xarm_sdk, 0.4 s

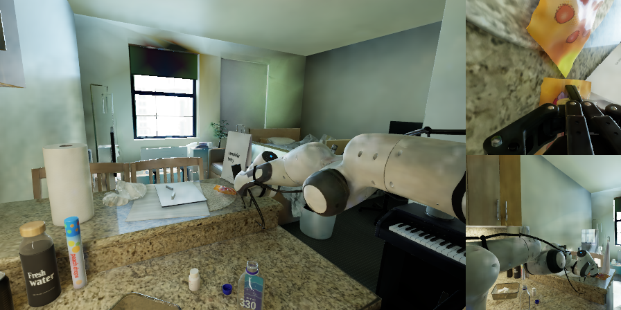R 943 -142 142, 76 -12 -64, 63 -11 77, 0. Camera -4 465 539, 85 -49 -19, -49 -87 3
arm.set_servo_cartesian([942.6, -141.8, 141.8, 129.9, -0.6, 80.5])
arm.set_gripper_position(1)

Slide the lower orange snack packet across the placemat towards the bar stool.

arm.set_servo_cartesian([927.6, -148.7, 141.2, 130.1, -0.3, 80.9])
arm.set_gripper_position(0)
